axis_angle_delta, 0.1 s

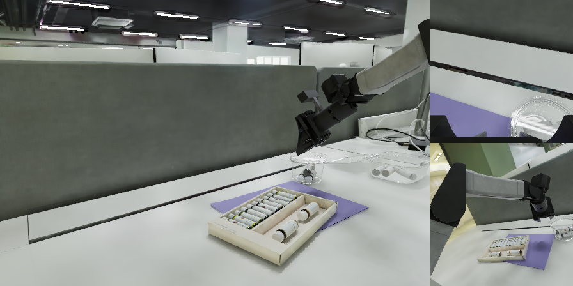R 587 -167 118, 77 21 -60, 26 -97 0, 44. Camera 56 535 330, 80 -56 -21, -57 -82 -3

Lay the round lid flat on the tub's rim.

position: -1.2 3.8 5.7; rotation: -0.37 -0.93 0.03 3.8; gripper: 5.0
